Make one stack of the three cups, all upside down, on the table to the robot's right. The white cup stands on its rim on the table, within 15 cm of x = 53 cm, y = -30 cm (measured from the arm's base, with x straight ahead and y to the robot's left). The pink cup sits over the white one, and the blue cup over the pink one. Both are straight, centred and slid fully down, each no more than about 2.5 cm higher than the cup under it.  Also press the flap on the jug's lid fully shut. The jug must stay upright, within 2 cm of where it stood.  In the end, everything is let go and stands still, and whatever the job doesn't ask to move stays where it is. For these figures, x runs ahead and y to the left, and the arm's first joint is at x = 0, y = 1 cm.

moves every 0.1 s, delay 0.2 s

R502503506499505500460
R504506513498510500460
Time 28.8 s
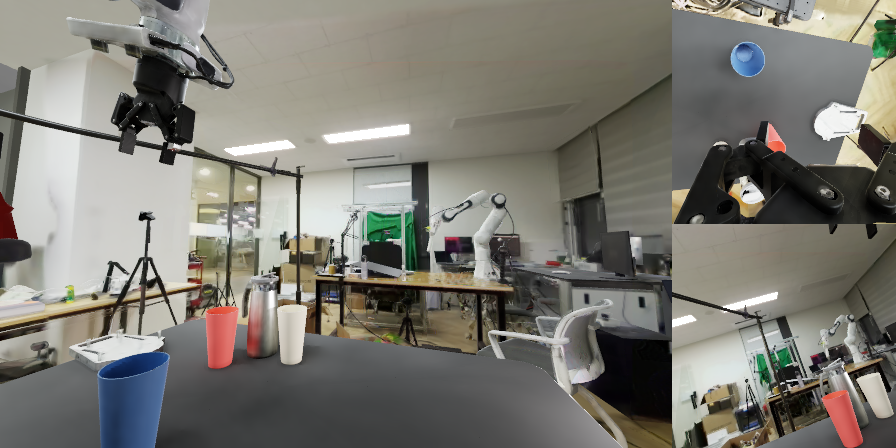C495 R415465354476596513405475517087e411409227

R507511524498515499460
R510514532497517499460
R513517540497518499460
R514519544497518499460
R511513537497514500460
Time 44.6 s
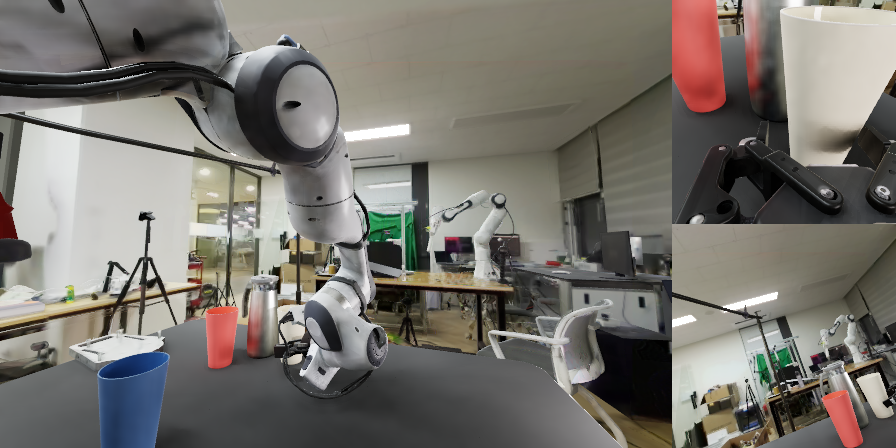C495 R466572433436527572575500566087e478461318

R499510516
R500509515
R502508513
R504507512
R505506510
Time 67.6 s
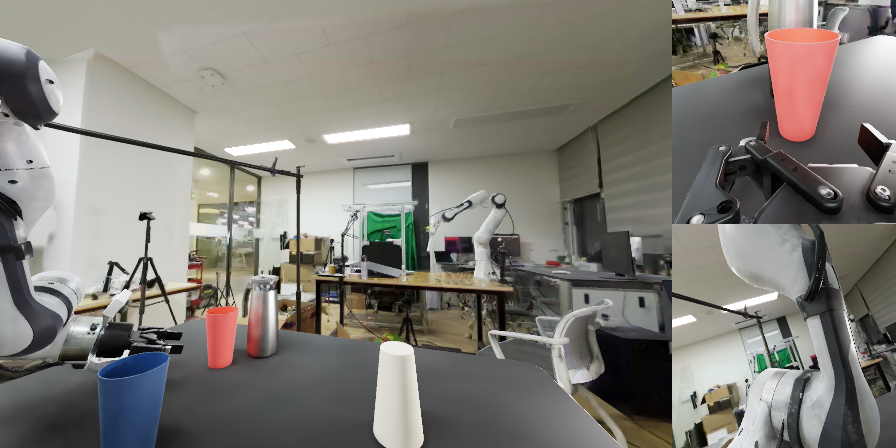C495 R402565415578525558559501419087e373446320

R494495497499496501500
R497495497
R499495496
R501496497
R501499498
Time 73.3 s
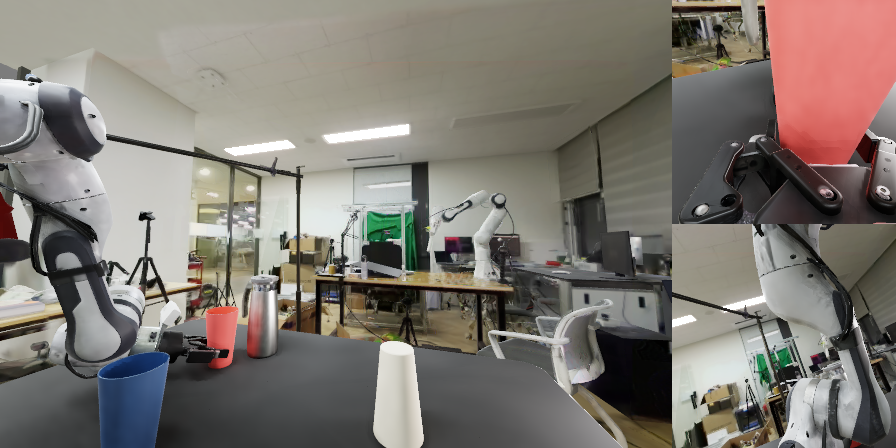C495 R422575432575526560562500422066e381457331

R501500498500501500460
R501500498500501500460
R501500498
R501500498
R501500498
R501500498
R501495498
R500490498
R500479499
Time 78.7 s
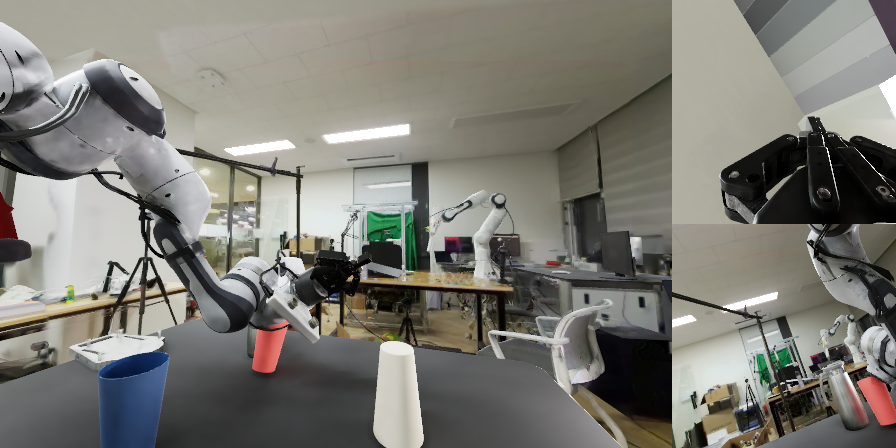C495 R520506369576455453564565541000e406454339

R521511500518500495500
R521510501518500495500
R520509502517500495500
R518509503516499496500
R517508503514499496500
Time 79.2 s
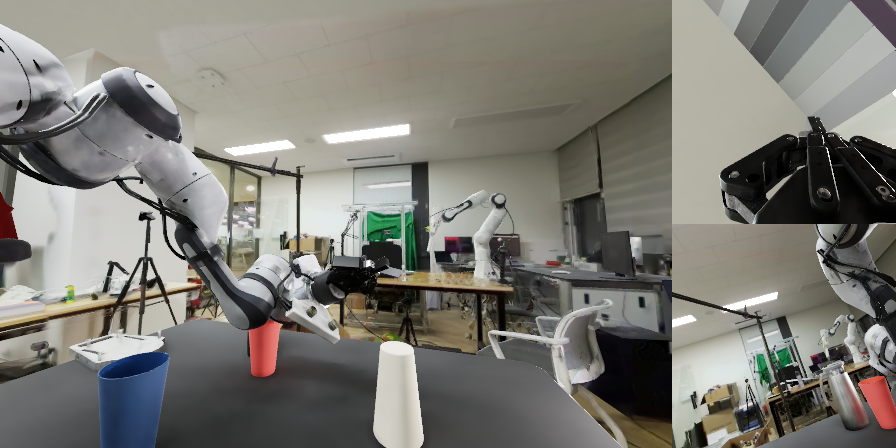C495 R526508365573461443568553551000e411456341

R513506505511499497500
R512507505512499496500
R512508505514499496500
R513508504516500495500
R513507504514500496500
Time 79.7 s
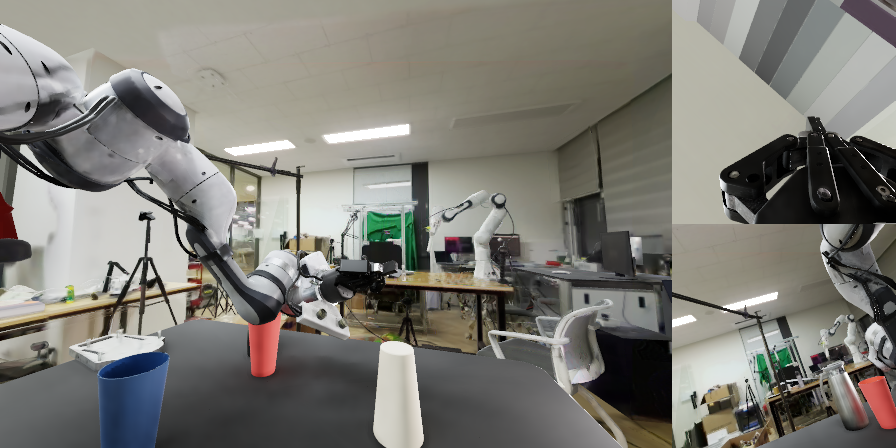C495 R529510364570468437571542557000e414457341

R512506506523494484500
R510505507532488472500
R508504508526489476500e503508503
R506503508516492484500e503507502
R504502509508495492500
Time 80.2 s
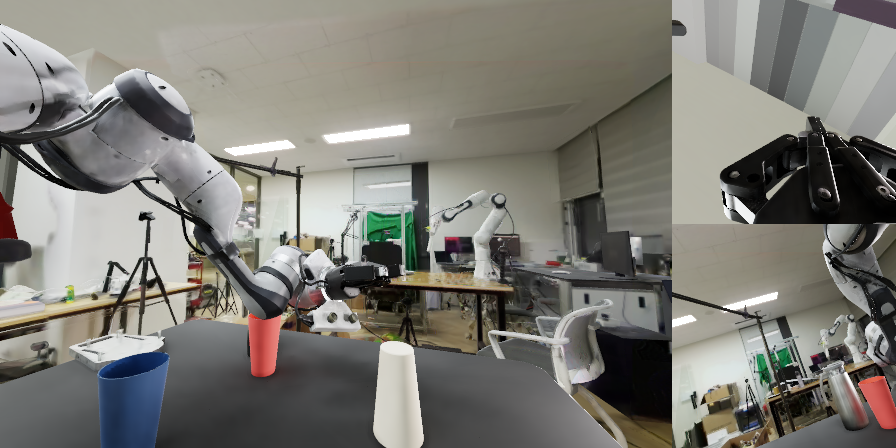C495 R531511362568474431572510568000e416457342

R504502509504497496500
R504501509503497498500
R504502508502498498500
R504502507
R504502505
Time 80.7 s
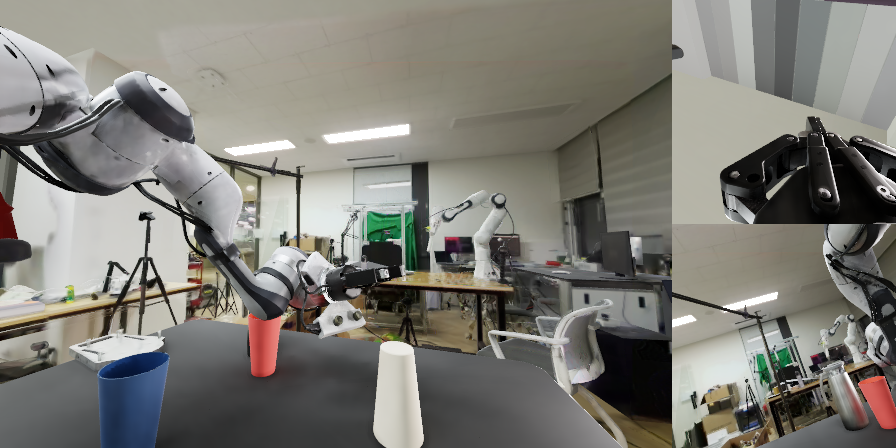C495 R531512363568474432571501571000e416458342

R504501502
R503501501
hold
hold
hold
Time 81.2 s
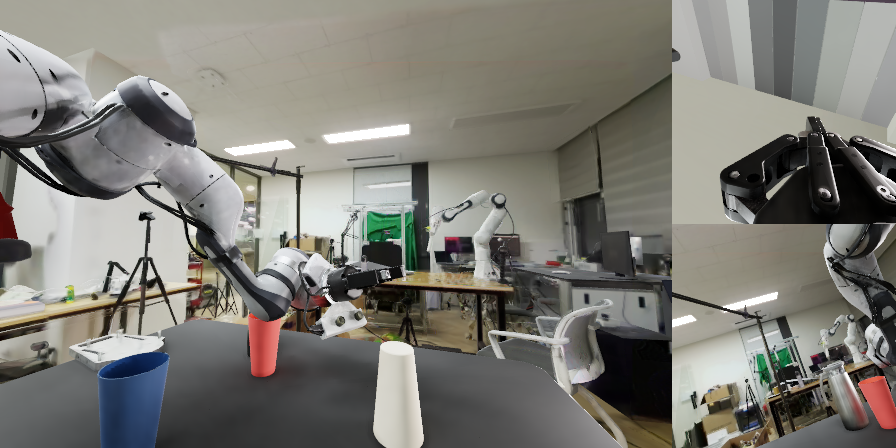C495 R533512364569474432570499571000e417459342

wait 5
R500498499
R499501500506500506540
R498503500512500512540
R495507500518501517540
R491510497521503521540
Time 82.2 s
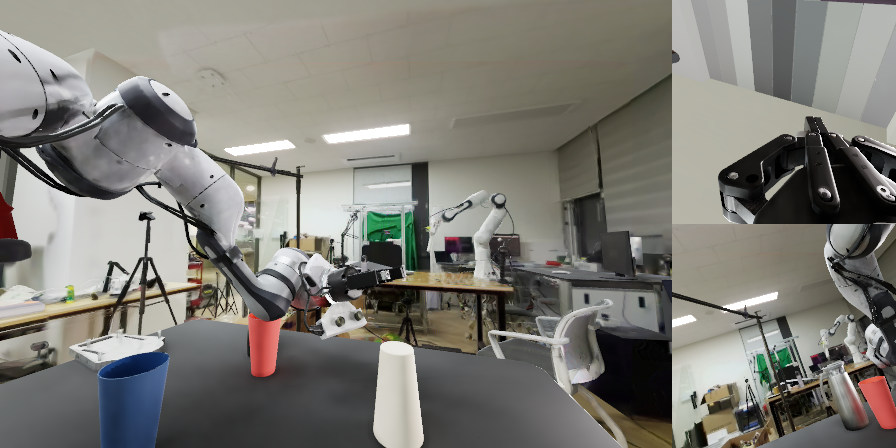C495 R533513366570477433569499572012e418457341

R488514494523504523540
R485517494523503524540
R483521494522503525540
R481524494522503525540
R479526495521502525531
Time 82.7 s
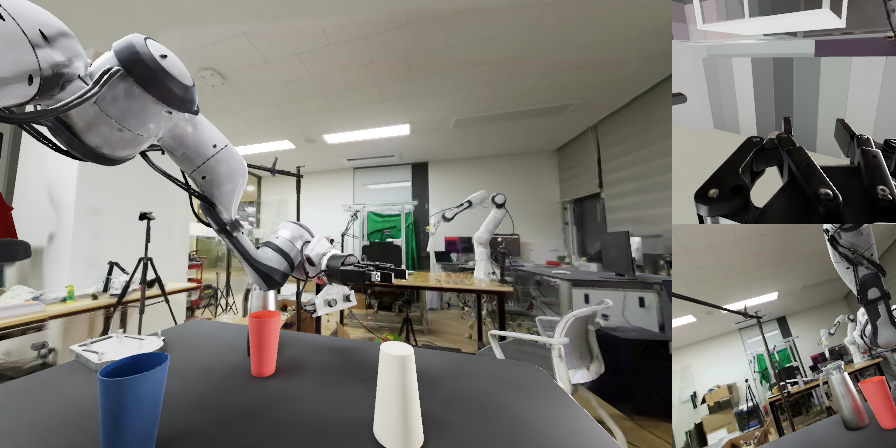C495 R532516368571507430570495571051e421446337

R478527495521502525523
R476528496521502525514
R475529497522502525505
R474530498522502525500
R473530498521502524500
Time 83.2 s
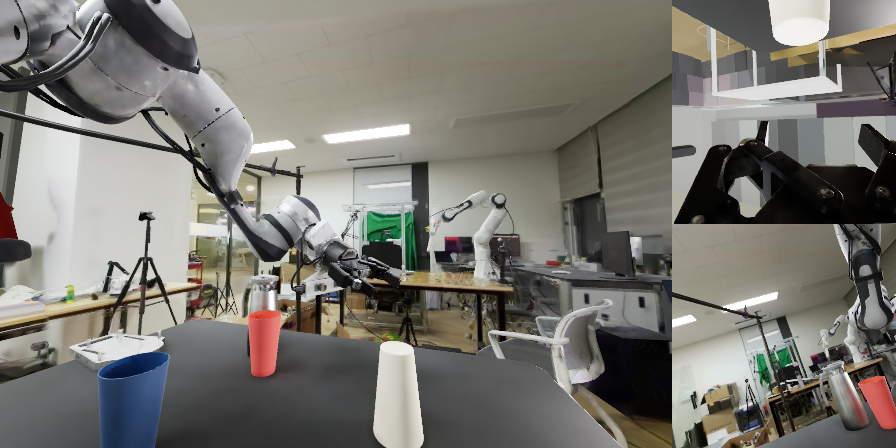C495 R527524371563546437573495568087e425432328

R471530499521502524500
R470531500521501524500
R470530501521501524500
R470530501521502524500
R469529501522502523500
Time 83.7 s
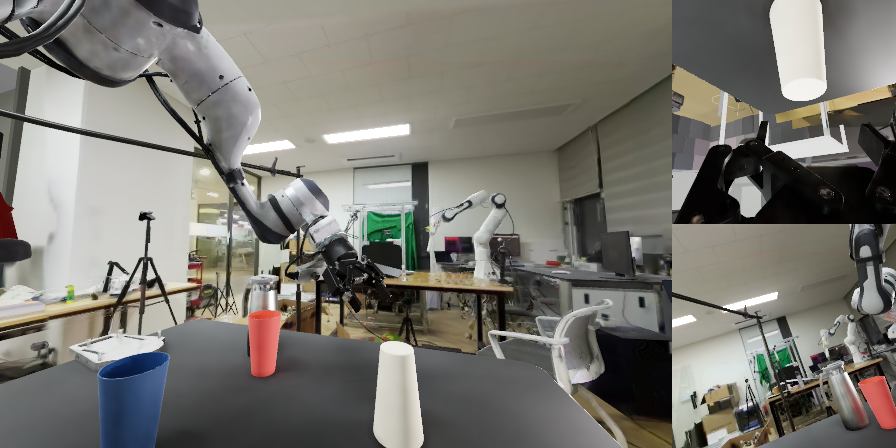C495 R522533374549572451575495566087e430424321

R469528502522502523500
R468528502522502522500
R468527502521502522500
R468525503521502522500
R468524503521502521500
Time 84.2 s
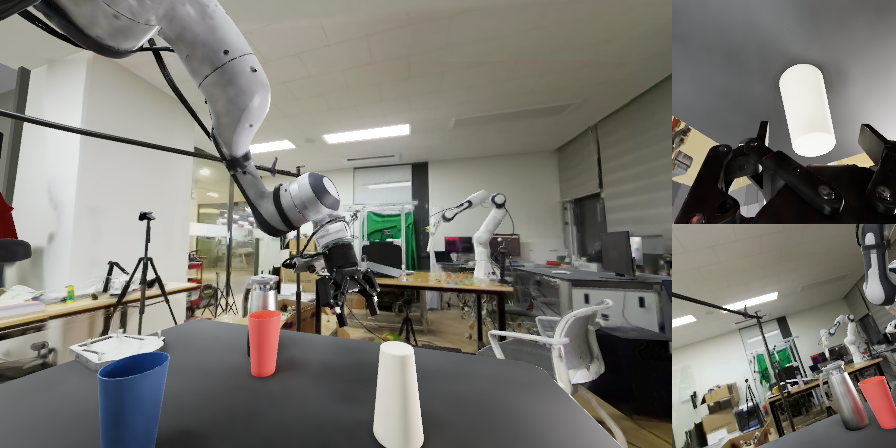C495 R514543378527593473577496564087e436419314

R468523503522502520500
R467522503522503520500
R466520502521503520500
R467518502521503519500
R467516503521504518500
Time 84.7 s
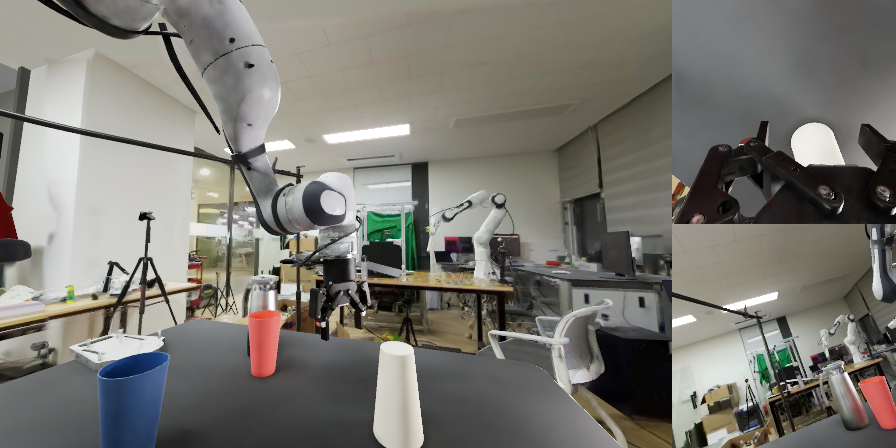C495 R502552384499600503579499561087e442417308

R467514503521504518500
R467513502521505517500
R467512502521505517500
R467513502521506516500
R466514502521506516500
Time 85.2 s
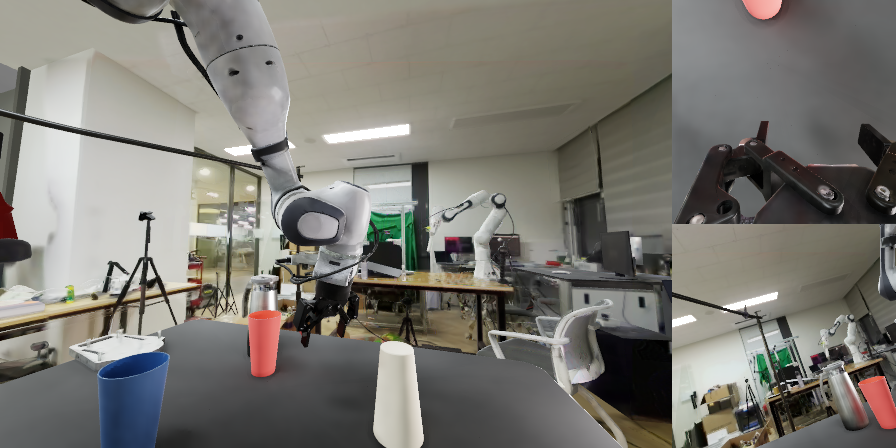C495 R492555389478593528581501558087e448417305

R465516502521507516500
R463517502521507516500
R463518502521508515500
R463518503522509514500
R464518502522510513500
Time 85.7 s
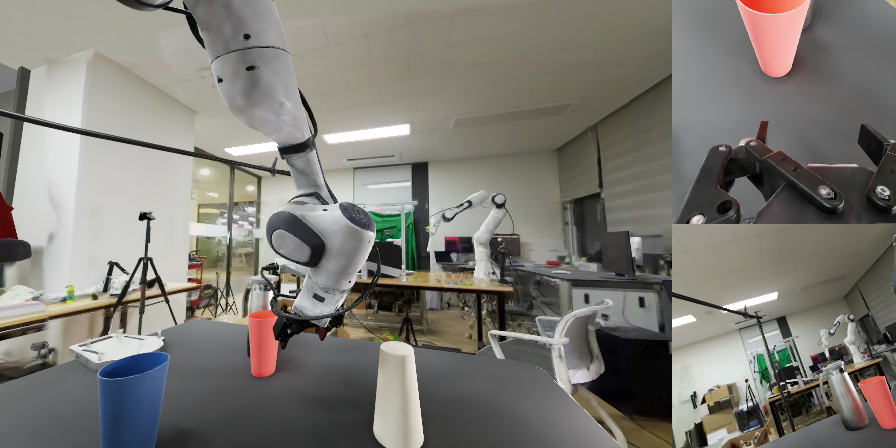C495 R478557393463573558585501552087e455419301

R468517501520510511500
R476516499516508509500
R481514498514508507500
R484512498513509507500
R486512497511509506500
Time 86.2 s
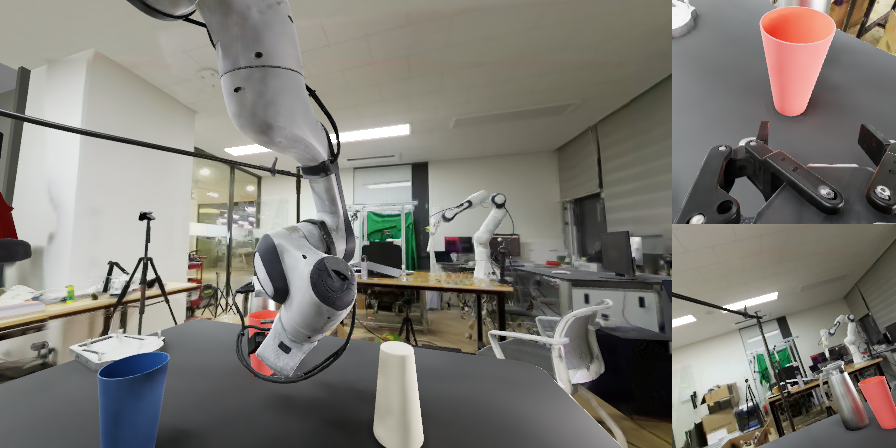C495 R467560396461552575589500546087e462423301

R487512496510508506500
R492512495506507504500
R493512494507508504500
R493511495508509505500
R491511494510510505500
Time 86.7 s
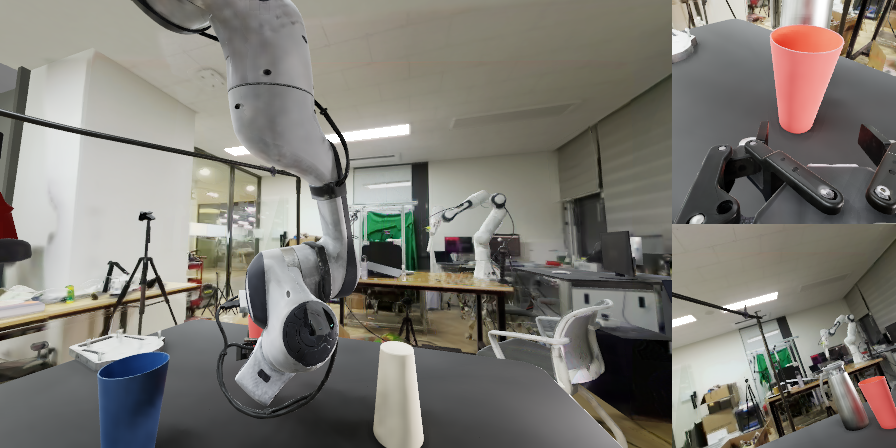C495 R462561397462539584591499541087e466427302

R492513493510510505500
R495513492506508504500
R498513492503507503500
R501511493500505502500
R501510494499505502500
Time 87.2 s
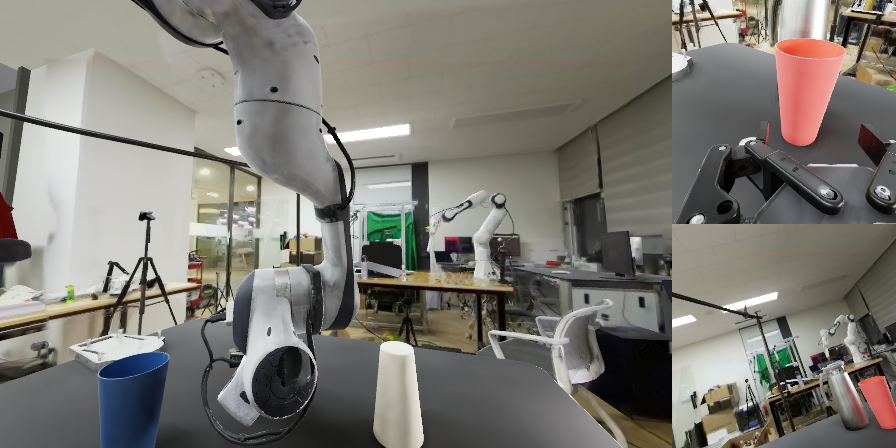C495 R459561398466526590593499536087e471431302

R501509494499504501500
R501509494499504501500
R500509494499504501500
R500508495
R500505496
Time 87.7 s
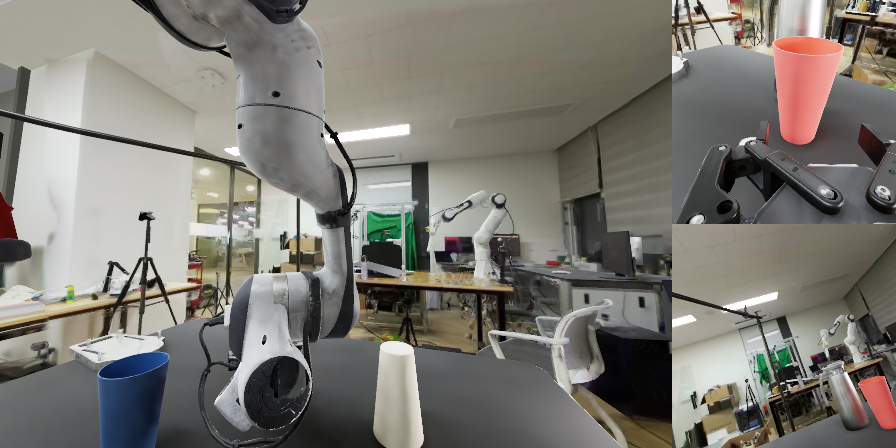C495 R459562397468526591594499533087e472432302

R501503498
R502501499
hold
hold
hold
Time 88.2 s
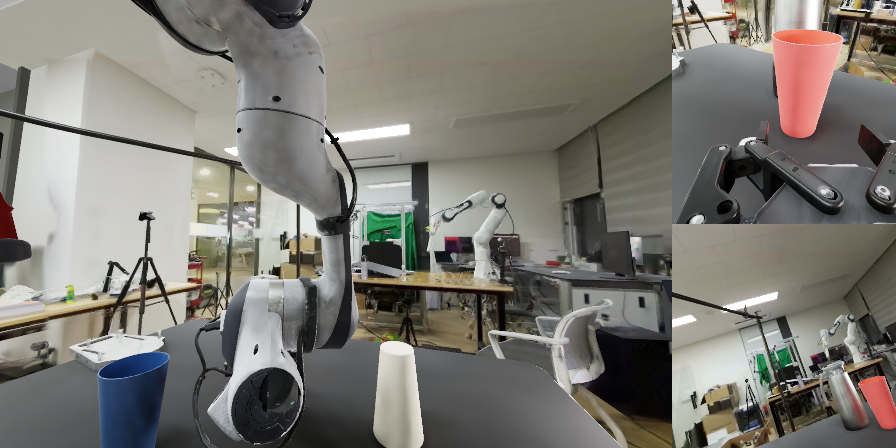C495 R459564396470526592595500531087e472433302

hold
hold
hold
hold
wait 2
R501498501
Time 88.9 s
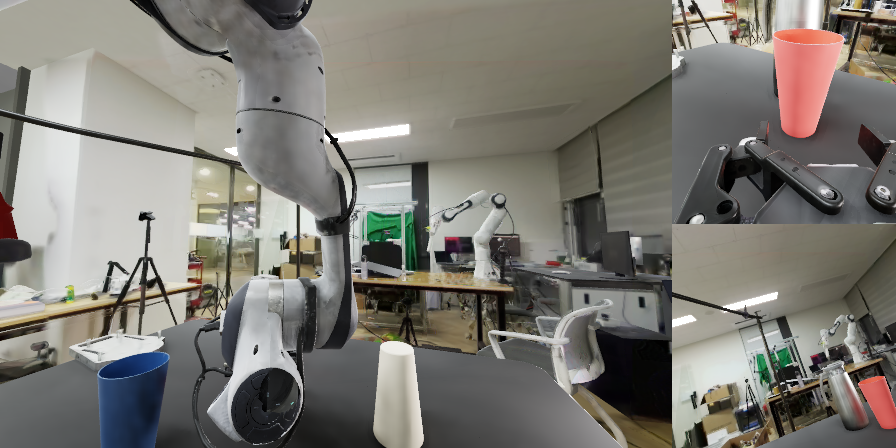C495 R459564396470526592595500531087e472433303

R499501507
R496504513
R493510526
R489517536
R491519531
R489525533
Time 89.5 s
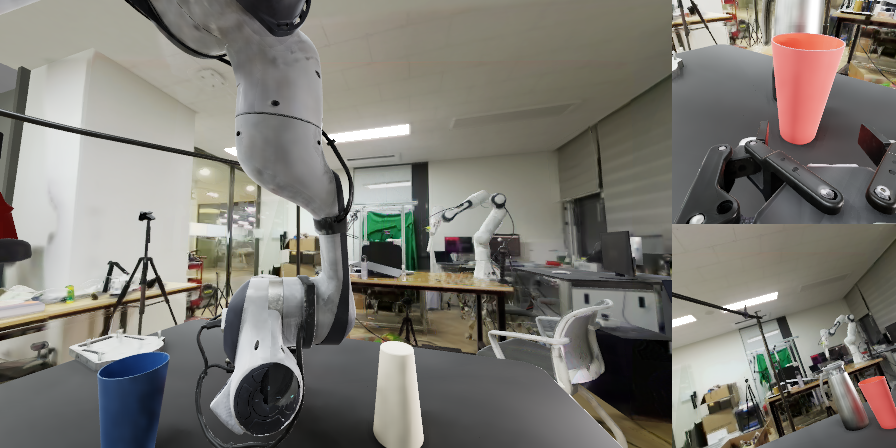C495 R458563400470525592595499531087e471434305

R491526533
R493525530
R493524529
R494522526
R495520523
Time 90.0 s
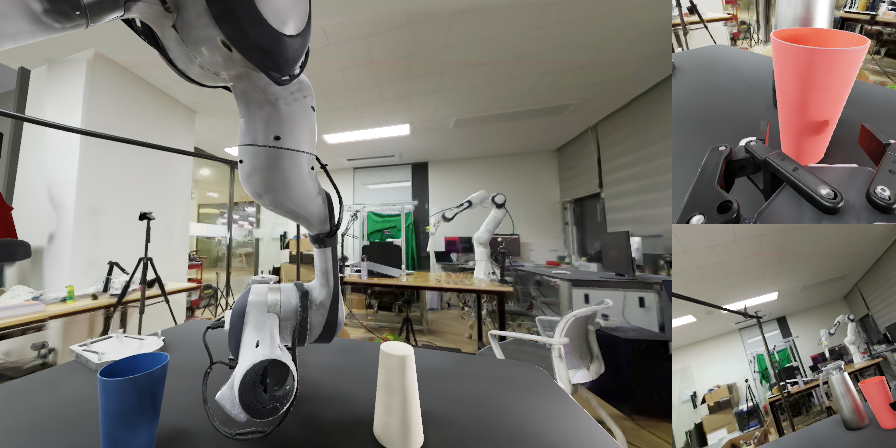C495 R454567412469525592595499532087e470439312

R496519520
R497516514
R497515511
R498514510
R498513510
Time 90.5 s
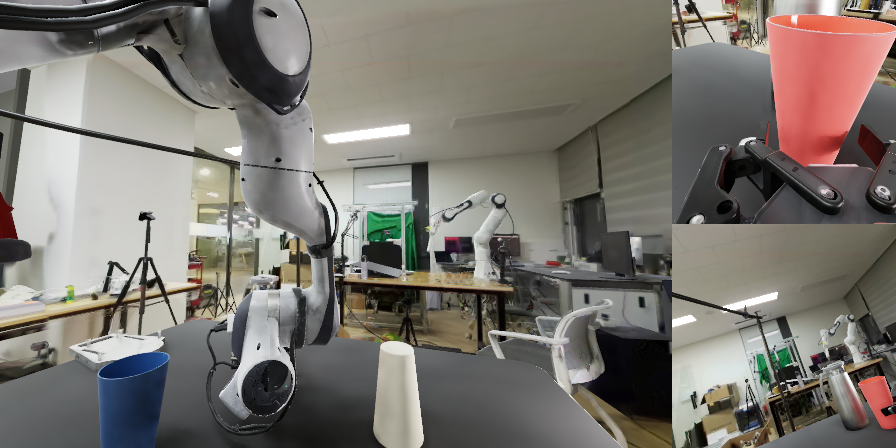C495 R452571419469524592595499532087e469444317

R497513511
R497512509
R497512508
R497512507
R498511506
